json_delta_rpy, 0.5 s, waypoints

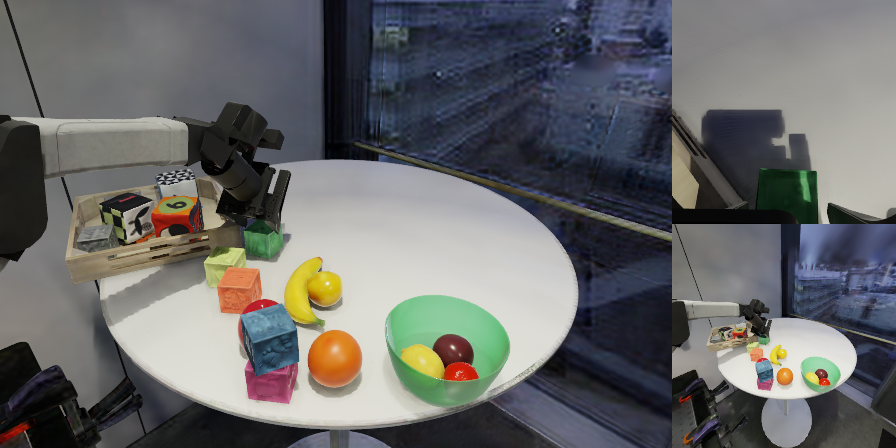R 588 127 60, 63 29 -72, 42 -91 0, 68. Camera 182 -478 455, 62 62 -48, 70 -71 0

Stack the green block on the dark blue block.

{"arm": {"position": {"x": -0.4, "y": -0.4, "z": -13.5}, "rotation": {"roll": 0.0, "pitch": 1.1, "yaw": -0.9}}}
